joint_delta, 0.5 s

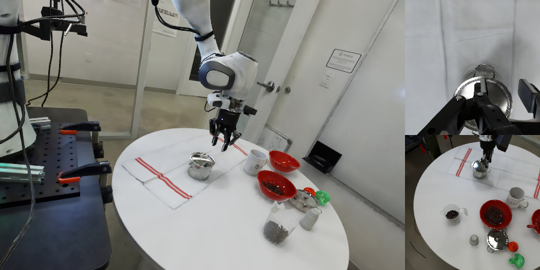R joints 29 48 -29 -109 48 148 128, 624 5 134, 8 6 -99, 35 -94 -2, 42. Camera 132 -523 490, 55 72 -42, 84 -48 26

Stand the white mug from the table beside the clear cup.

R280633635832499413221499
